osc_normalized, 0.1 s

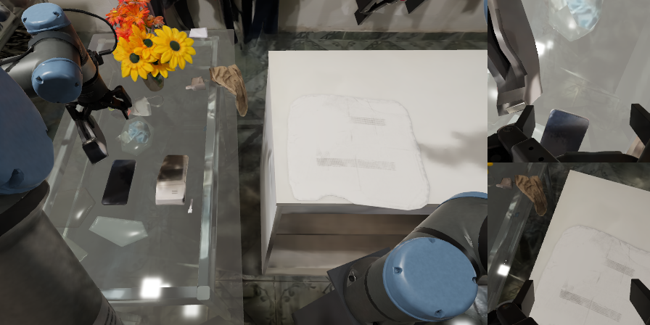R 372 -375 469, 46 -2 -89, -3 -100 1, 88. L 636 176 122, 1 0 -100, -1 -100 0, 87. Camera 19 -13 749, 49 -16 -85, -33 -94 -1

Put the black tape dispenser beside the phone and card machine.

[0.000, 0.000, 0.000, 0.000, 0.000, 0.000, -1.00, 0.103, 0.166, 0.011, 0.003, 0.001, 0.078, -1.00]
